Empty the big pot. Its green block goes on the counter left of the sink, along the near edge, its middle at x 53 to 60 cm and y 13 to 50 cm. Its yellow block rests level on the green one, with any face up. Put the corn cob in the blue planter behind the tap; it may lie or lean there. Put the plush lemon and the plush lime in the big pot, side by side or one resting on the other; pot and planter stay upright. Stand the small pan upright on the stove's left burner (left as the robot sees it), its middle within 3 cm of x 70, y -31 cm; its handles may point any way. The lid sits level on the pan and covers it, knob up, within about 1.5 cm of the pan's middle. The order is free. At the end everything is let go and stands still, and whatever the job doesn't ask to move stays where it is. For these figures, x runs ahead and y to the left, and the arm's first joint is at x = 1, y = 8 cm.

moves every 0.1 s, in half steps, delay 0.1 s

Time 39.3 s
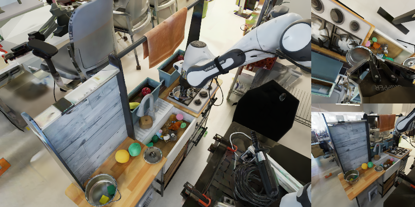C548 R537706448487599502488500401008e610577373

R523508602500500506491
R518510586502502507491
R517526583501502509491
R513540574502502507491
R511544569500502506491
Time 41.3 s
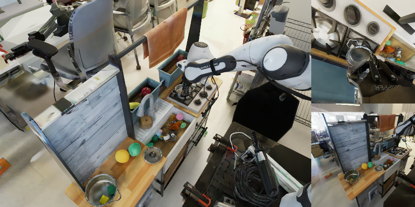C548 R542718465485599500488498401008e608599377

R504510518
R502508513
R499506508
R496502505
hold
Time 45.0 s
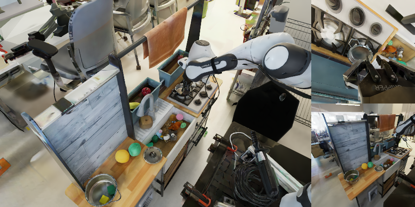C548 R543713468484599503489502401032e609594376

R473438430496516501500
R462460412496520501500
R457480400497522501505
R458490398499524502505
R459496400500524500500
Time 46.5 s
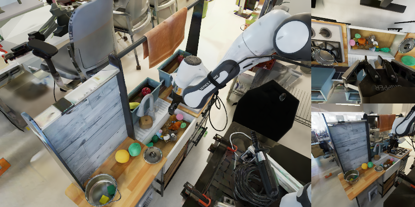C548 R522707421484598508450499413042e596564363

R445490410504520499500
R445492410504520499500
R443492410504520499500
R444494408506520500500
R442494407506518502500
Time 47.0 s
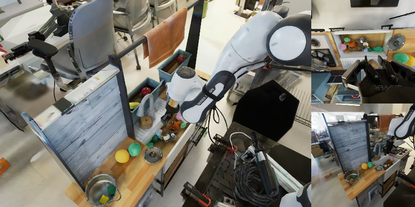C548 R516707407485598511439499421042e587560356

R440494407504518501500
R441496405504518501500
R440496407504518501500
R442500407504518501500
R444504414504518501500
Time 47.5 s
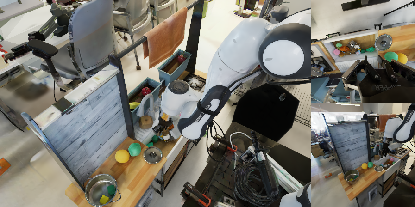C548 R508706391486598514429500430042e576556345

R451506425502516501500
R456506435502514501500
R462506450502510501500
R467512460502506501500
R471516467
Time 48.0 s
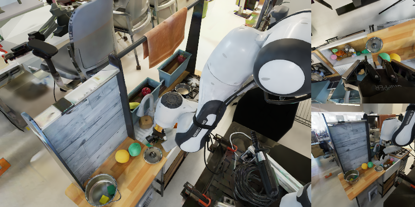C548 R502707379487598517421500438042e568555336

R473520472
R473524472
R471528474
R469532473
R469536473
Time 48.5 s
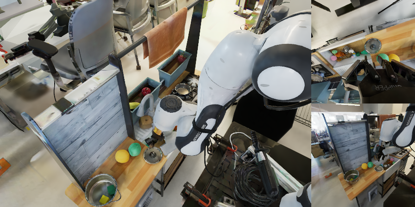C548 R502708378487597518420500439042e567556333

R470532475
R469528479
R470524484
R469522486
R469520486
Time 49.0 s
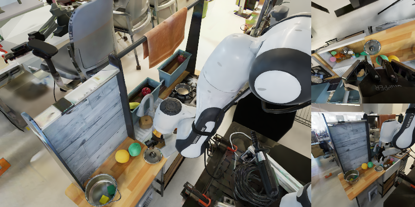C548 R502709376487598518420500440042e565557333

R469520486
R471520486
R475516492
R485510499
R494504504
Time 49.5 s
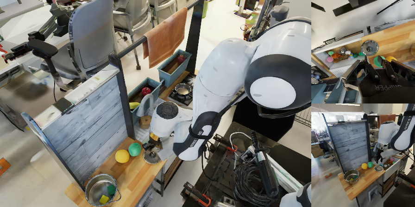C548 R499712374486597518421500438042e563559332

R501500504
R503496503
R506496502
R506496500
R506496500
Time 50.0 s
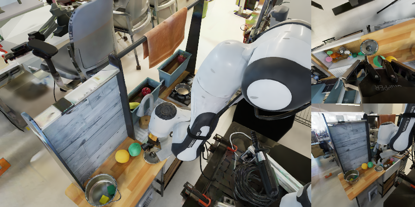C548 R498713375486597518421500438042e563560332

R505496497
R504496495
R504496495
R504496495
R503496497
R503494497
R503494499
R503494499
R503496499
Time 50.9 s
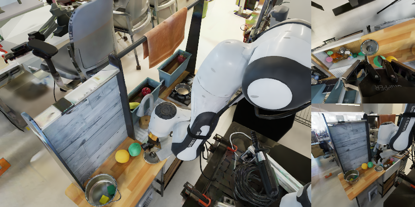C548 R498712375487598518421500439042e563560332

R505498497
R505500497
hold
hold
R497524501
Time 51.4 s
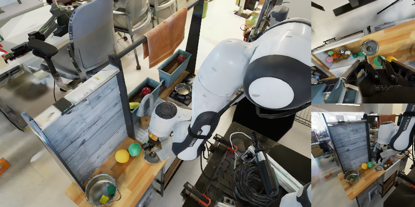C548 R498712374487598517421500438042e563560333

R495546503
R495564503
R492576504
R484574510
R480564515
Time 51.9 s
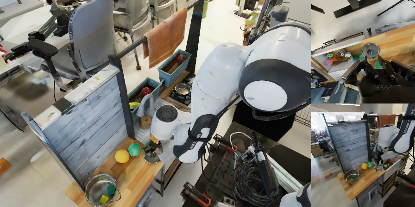C548 R501718372488598516422501438042e561563333

R478556516503502505500
R478548516504502506500
R478542516504502506500
R480540517505504504500
R480540515505504504500
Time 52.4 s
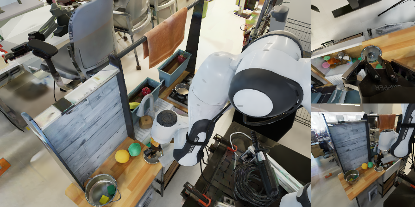C548 R501724373488598515422500438042e559568335

R479540514505502504500
R479538512504502506500
R481532513504502506500
R483526513505504504500
R483522513503504503500
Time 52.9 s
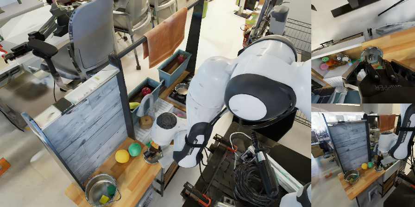C548 R500727373488598516422500438042e558571335

R481520513503504503500
R481518513
R484518510
R489516507
R492510504
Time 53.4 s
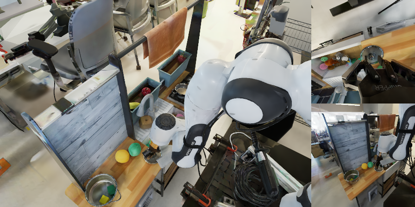C548 R499729374487598517421500439042e557573335

R497504501
hold
R502494501
R504494501
R503494499
R503494499
R503494499
R503494499
R503494499
R503494499
R503494497
R505496497
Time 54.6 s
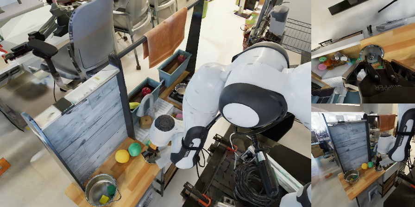C548 R497730375486598518421500439042e556575334

R506498496
R508500496
R506500496
R505500497
hold
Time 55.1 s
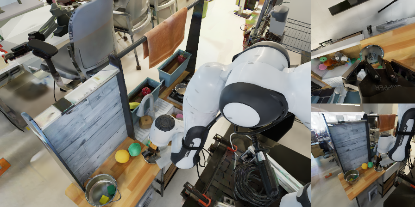C548 R498730375487598517421500439042e556574334

hold
hold
hold
hold
R498500499500498500460
R498500499500498500460
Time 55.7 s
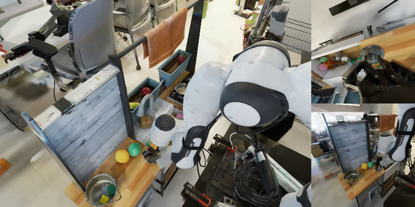C548 R498730375487598517420500439040e556574334

R498500499500498500461
R500500500500498500470
R500500500500498500479
R500500500500498500483
R500500500500498500483
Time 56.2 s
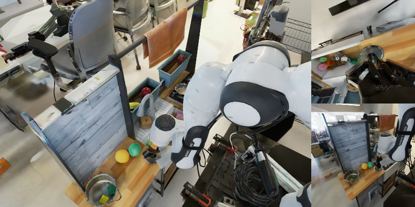C548 R498730374487598517421500439016e556574334

R500500500500500500483
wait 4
R508476494
R517454487
R528420473
R537394464
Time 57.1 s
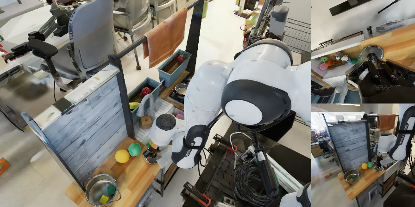C548 R499727374487598517421500439016e557571334

R545400492
R553414524
R557436550
R555460575
R548476583
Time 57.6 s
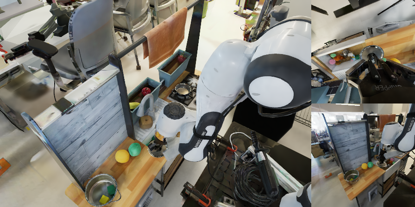C548 R505713376486598517420499440016e565558334

R541486587
R524494563
R518494567
R514494572
R516494585
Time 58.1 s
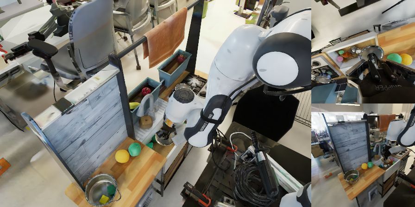C548 R514710390486598516420499440016e574556343

R510496571
R513496576
R514500580
R517500590
R510504573
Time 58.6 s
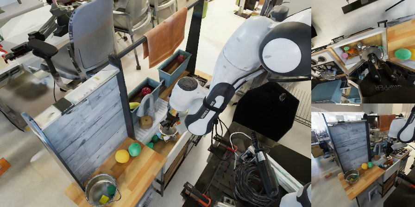C548 R519707402487598517420499439016e580556349

R512508578
R511510582
R514512593
R507514576
R510514579
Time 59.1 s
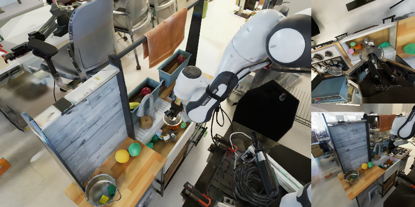C548 R524705415487598517421500439016e587558354

R509516581
R512514592
R507514576
R509514581
R508516583
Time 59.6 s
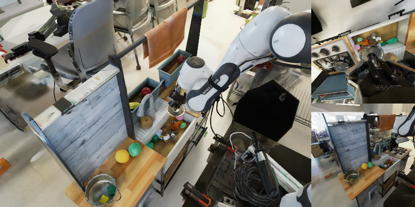C548 R530703430487598518421501438016e593561360

R511514594
R505516575
R507516580
R508518583
R513516595
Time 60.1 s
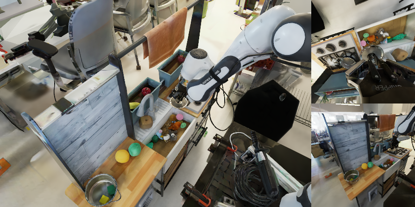C548 R534702441487598518421501438016e597564364

R507516576
R509518581
R510518583
R513516595
R506518578
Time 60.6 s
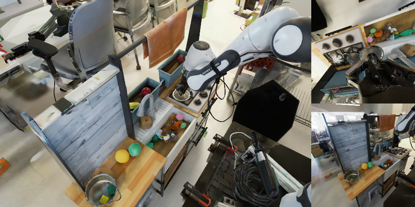C548 R539701454488598518421501438016e601569368

R509518581
R510520585
R512518597
R514532597
R510544590
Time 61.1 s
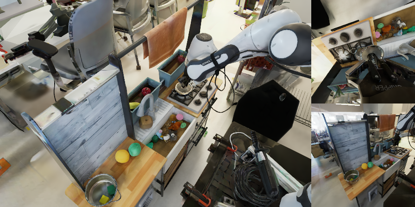C548 R543699468488598517421501438016e604576371

R505554573
R496564551
R491564535
R486560523
R486554516
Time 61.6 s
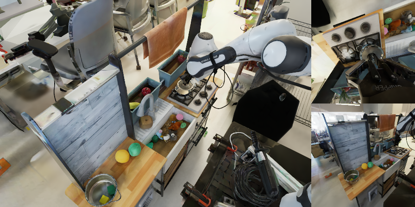C548 R547705477487598517421501438016e604586374

R487546515
R487536513
R488534511
R488536511
R487538508
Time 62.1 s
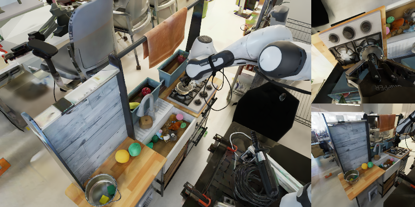C548 R546709478487598517421500439016e604591375

R489536509
R489532509
R489528509
R489524509
R489522509
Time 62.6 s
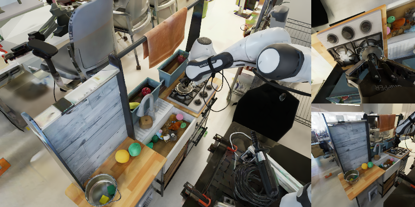C548 R546711478487598517421500439016e603593375

R489522507
R491520508
R497514509
R501506509
R504498508
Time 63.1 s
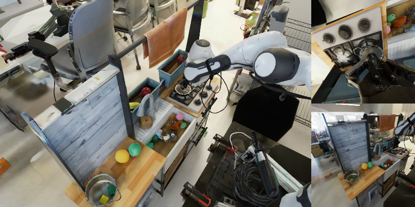C548 R544714478486598517421499439016e602596375

R506498502
R504498499
R503498497
R501498496
R501498496
R501498496
R501498496
R501498496
R501498496
R501498496
R501498496
R501498496
R501498496
R501498496
R501498496
R501498496
R501498496500500500526
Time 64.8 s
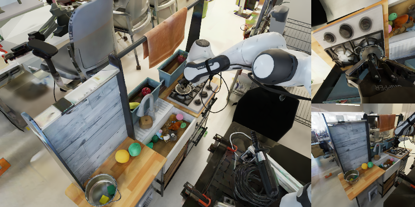C548 R545714479486598517421500439016e602597375

R501498496500500500526
R503498499500500500525
R502498501500502500517
R502498501500502500509
R500500500
